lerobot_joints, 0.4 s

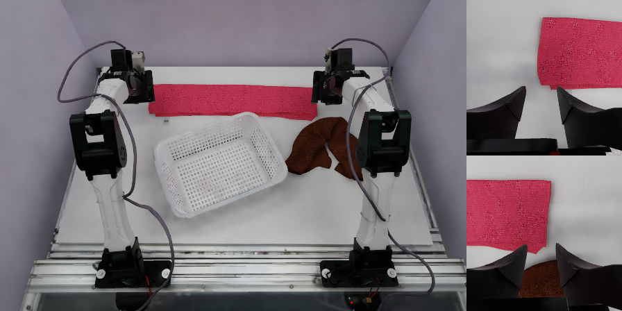R joints 2 133 110 -32 -2 6, 565 -266 65, 58 7 -81, -2 -100 -10, 46. L joints 5 132 109 -30 5 0, 566 342 72, 60 -4 -80, 4 -100 7, 48. Camera -166 32 953, 50 0 -87, 0 -100 0
{"right_j1.pos": 2.4, "right_j2.pos": 132.5, "right_j3.pos": 110.4, "right_j4.pos": -31.5, "right_j5.pos": -2.3, "right_j6.pos": 6.2, "right_grip.pos": 56, "left_j1.pos": 5.0, "left_j2.pos": 131.9, "left_j3.pos": 109.5, "left_j4.pos": -30.2, "left_j5.pos": 5.0, "left_j6.pos": 0.1, "left_grip.pos": 58}

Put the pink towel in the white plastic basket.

{"right_j1.pos": 1.5, "right_j2.pos": 132.4, "right_j3.pos": 105.7, "right_j4.pos": -20.7, "right_j5.pos": 1.8, "right_j6.pos": 1.5, "right_grip.pos": 55, "left_j1.pos": 4.4, "left_j2.pos": 134.2, "left_j3.pos": 108.8, "left_j4.pos": -20.9, "left_j5.pos": 3.5, "left_j6.pos": 2.9, "left_grip.pos": 55}
